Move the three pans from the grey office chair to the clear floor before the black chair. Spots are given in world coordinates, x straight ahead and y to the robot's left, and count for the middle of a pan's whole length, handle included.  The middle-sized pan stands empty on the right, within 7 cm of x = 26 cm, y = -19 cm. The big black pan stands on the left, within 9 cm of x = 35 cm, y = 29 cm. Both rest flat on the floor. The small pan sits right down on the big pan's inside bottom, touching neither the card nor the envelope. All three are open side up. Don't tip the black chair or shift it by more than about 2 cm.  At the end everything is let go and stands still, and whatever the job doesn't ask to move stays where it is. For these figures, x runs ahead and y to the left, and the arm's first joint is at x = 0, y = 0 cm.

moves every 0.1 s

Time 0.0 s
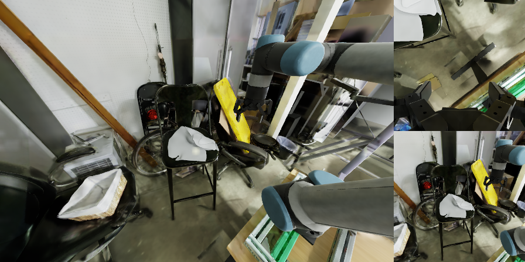C535 R559575368502600499600498491085

R504503503
R507505505
R517513512
R524519517
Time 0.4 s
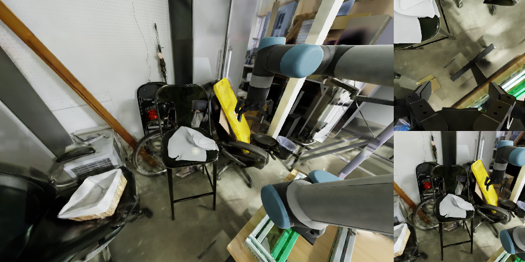C535 R561576370502600499600498492085

R537529526501499500500
R543535531
R550542536501499500500
R552544537500499500500
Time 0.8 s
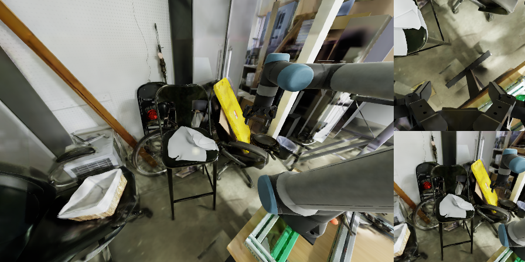C535 R578589384502600501600498493085

R554546537501499500500
R553546537501499500500
R552546537501499501500
R552546537501498501500
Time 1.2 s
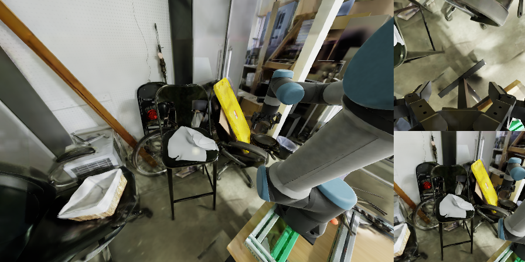C535 R598605398502600504600499494085

R552546536
R552547536501499500500
R552546536
R552545537501499500500
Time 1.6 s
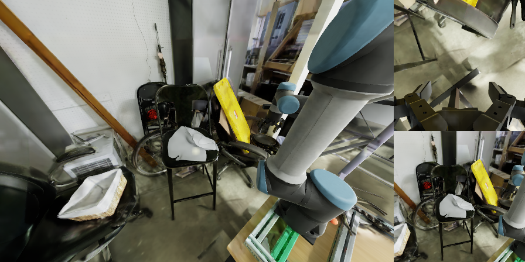C535 R615619411502600506600499496085

R552544537
R553543538501498501500
R554542538
R554542539
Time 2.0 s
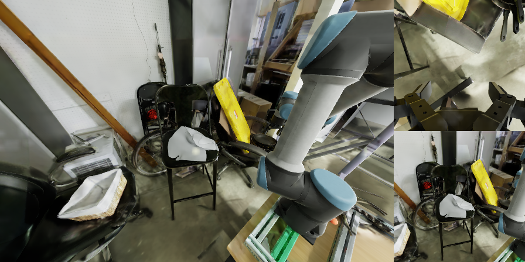C535 R634634425501600507600499498085

R554542539500499500500
R555541539
R555540538501498501500
R555541538
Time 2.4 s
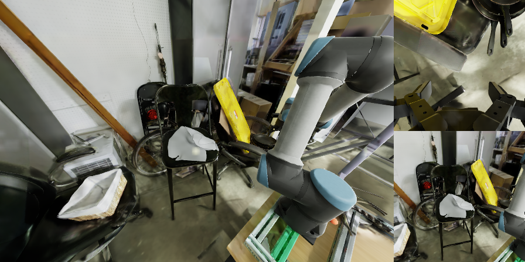C535 R657650442501600508600499499085

R554542538
R554542538
R554543538500499500500
R553544537501498500500
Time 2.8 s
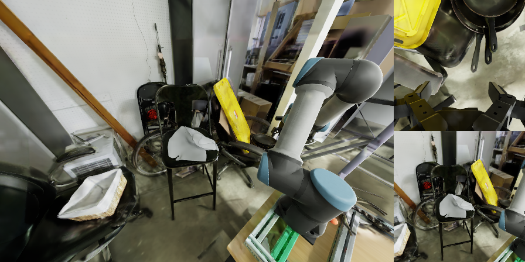C535 R677665458501600509600499501085

R551547536
R550549535502499501500
R545552532503499501500
R541553528504499501500
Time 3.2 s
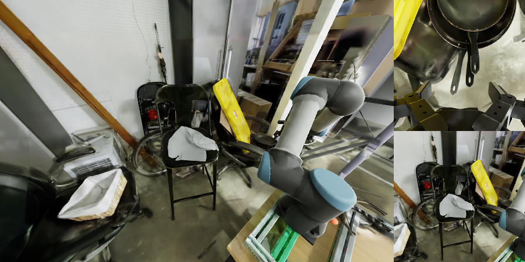C535 R695682471500599513600499502085

R529549520504499501500
R520544514504500501500
R509532506503500501500
R504523502503500501500
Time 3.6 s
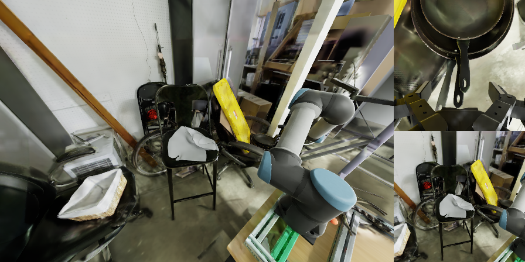C535 R701695477500598518600500503085

R501512499
R500507498
R499504497
R499504497
R499504497
R499504497
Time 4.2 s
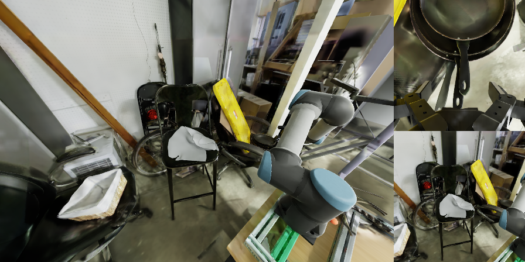C535 R702697477499598520600500503085

R500503497
R500502498
R500502498
R499502499
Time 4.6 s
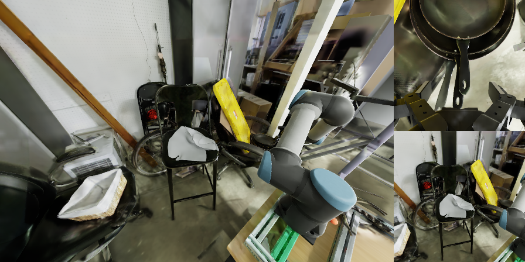C535 R702697477499598519600500503085

hold
hold
hold
hold
R500505501498500500462
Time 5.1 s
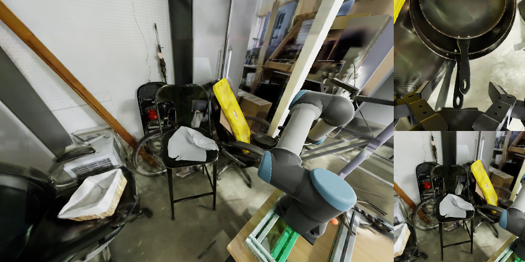C535 R702698476499598519600500503085

R501509502497500500462
R502522504495500499462
R503530506493501499477
R503542507493501499492
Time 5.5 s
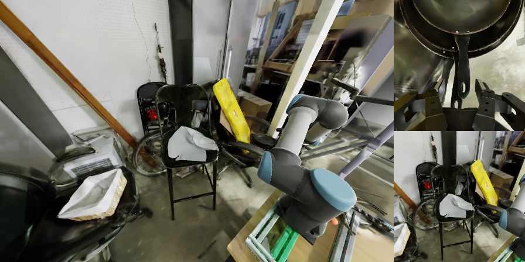C535 R703707477500599512600500502047

R503545508493500500500
R501540506496500500500
R500532505
R499522504
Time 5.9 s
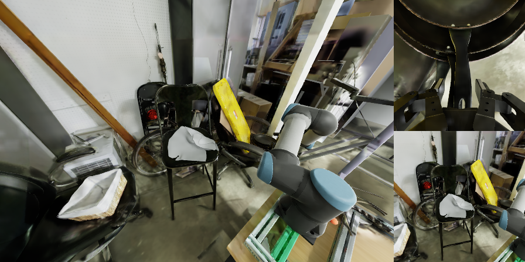C535 R703720478499600507600501502047

R499518504
R499513504
R499511504
R500506504
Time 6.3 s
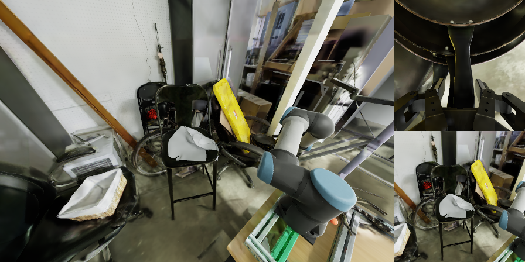C535 R703726479499600507600501502047

R500501503
R500498503
R500498503
R500498503
R500498503
R500499502
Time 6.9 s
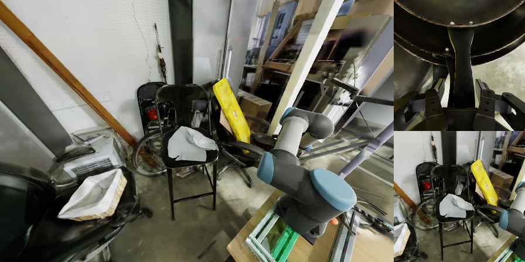C535 R703726480500600507600500502047

hold
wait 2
R500499500499500500460
R500500500499500500460
R500500500500500500460
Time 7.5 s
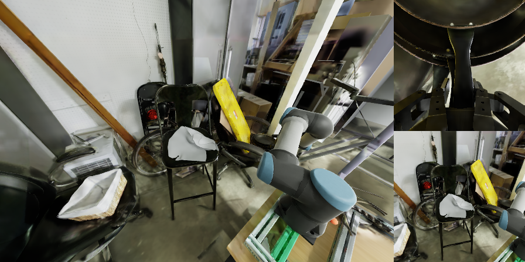C535 R703726480500600506600500502032

R500500500500500500468
R500500499500500500477
R500500499500500500477
R500500499500500500477
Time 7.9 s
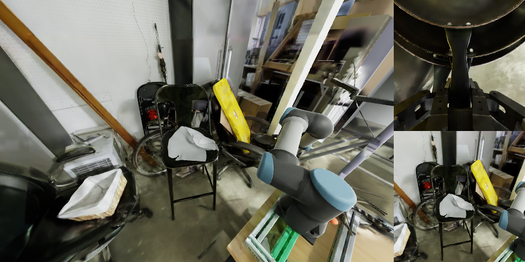C535 R703726480500600507600500502023

hold
hold
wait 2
R502496500500499500490
R503493500
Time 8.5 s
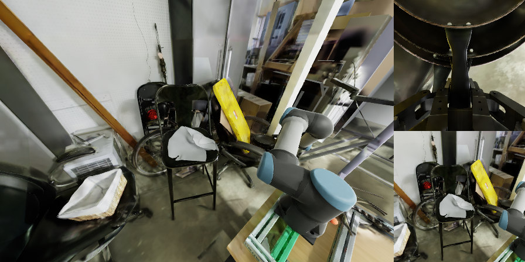C535 R703726480500600507600500503023

R508493500500496500490
R514493500500494500490
R514497501500494500490
R510502501500496500490
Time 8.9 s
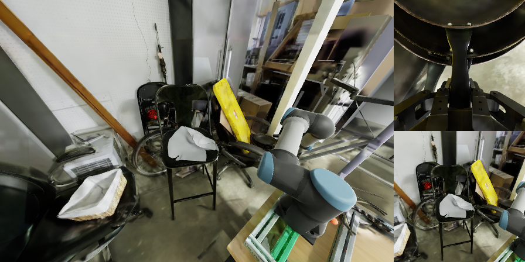C535 R706726479499600506600500509023

R506503502
R504501501
R502500499
R502500499
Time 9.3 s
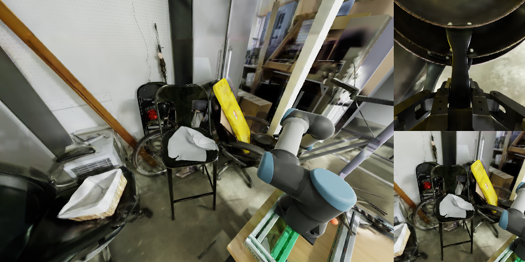C535 R707726480499600506599500510023

R502500499
R502500499
R502500499
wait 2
R501500499500501500514
R501500499500501500510
R500503499500500500510
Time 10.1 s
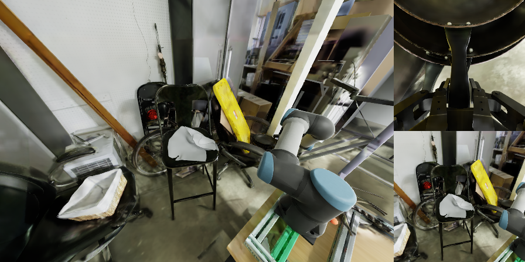C535 R707726480499600506600500509031

R500506500500500500506
R499509501
R499510502
R499509502
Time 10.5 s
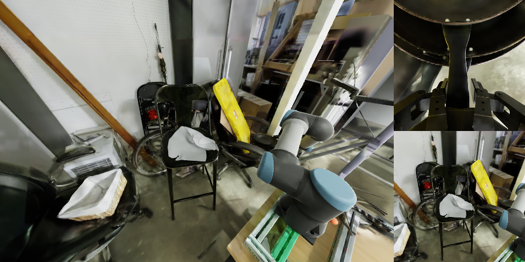C535 R708729480499600506600500509033

R499509502
R499505502
R498503501
R498500501
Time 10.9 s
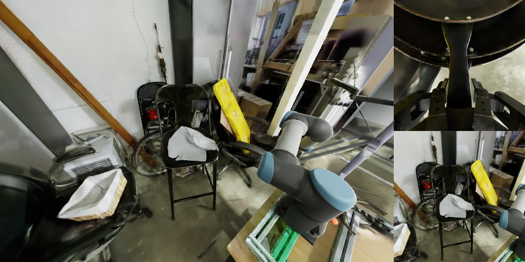C535 R708731480499600506600500509033

R498500501
R499500502
R499500502
hold
R498500500
hold
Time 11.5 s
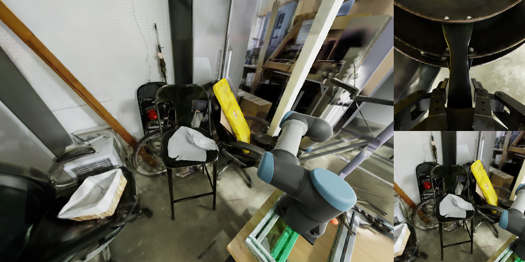C535 R708731480499600506600500509033

hold
hold
hold
hold
R500499501501500500467
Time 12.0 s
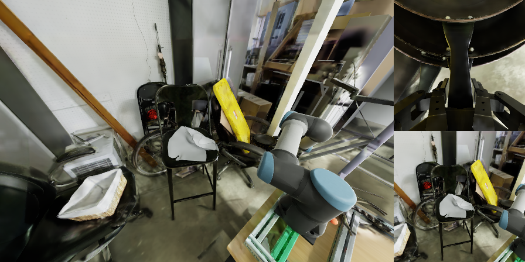C535 R707731480499600506600500509033

R500499501501500500467
R500499501500500500467
R501499500500500500481
R501499501500500500491
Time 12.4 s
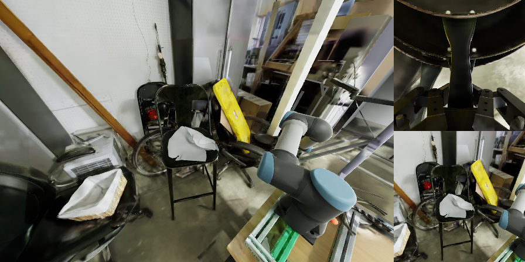C535 R707731480499600506600501509009

R501499502501500500491
R502498502500500499492
R501499501
hold
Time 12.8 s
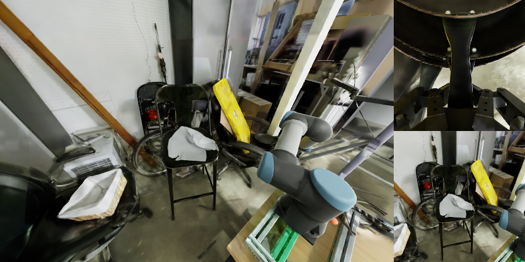C535 R707731480499600506600500509008

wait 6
R501494501501500500492
R501490501
R500482501502500500492
R501478500
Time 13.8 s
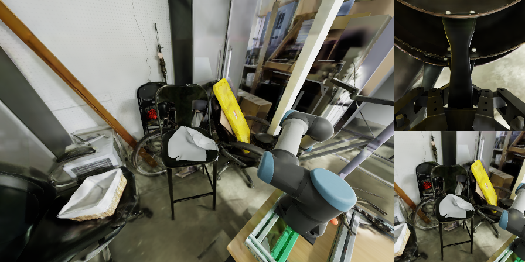C535 R707728480499600507600500509008

R501475500502500500492
R503475501
R502471500502500501492
R503468500
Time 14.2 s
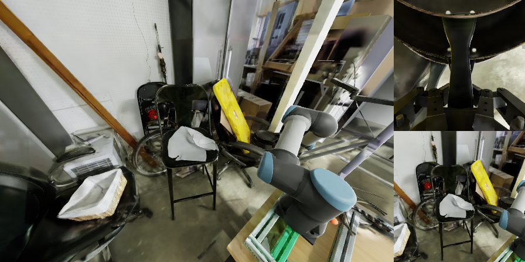C535 R707719480499600509600500510008

R502458499
R503450500
R502448499
R502454499
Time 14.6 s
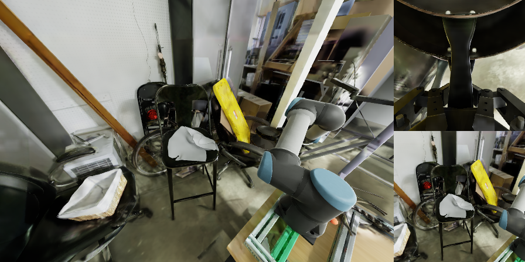C535 R707703480499600510600501510008

R502468499
R502478499
R501489499
R501493498
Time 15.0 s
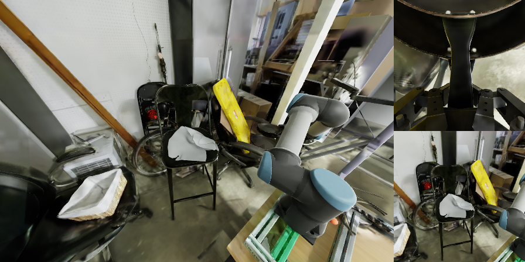C535 R707697481499600510600500510008

R501497498
R501497498
R501497499
R501497499
R501497499
R501498499
